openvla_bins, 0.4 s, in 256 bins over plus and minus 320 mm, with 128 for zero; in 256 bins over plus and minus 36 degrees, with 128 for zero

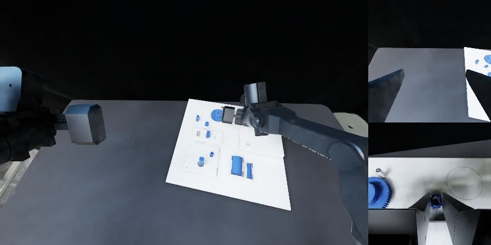R 240 -18 628, 15 -5 99, 98 16 -14, 12. L -220 -18 318, 5 -30 95, 100 1 -5, 86. Camera 537, -2 -58 -81

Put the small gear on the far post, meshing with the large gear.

120 117 121 129 130 131 23 128 128 128 128 128 128 255
